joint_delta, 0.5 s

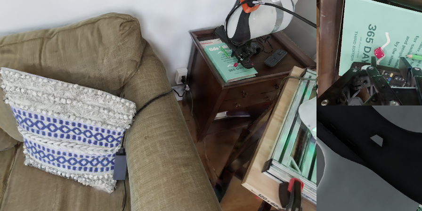R joints 26 27 -35 -155 35 175 74, 343 -175 73, -6 -22 -97, 91 -42 4, 40. Camera 245 542 593, 35 -45 -82, -79 -61 0

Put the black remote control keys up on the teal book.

R247379516442432503193501
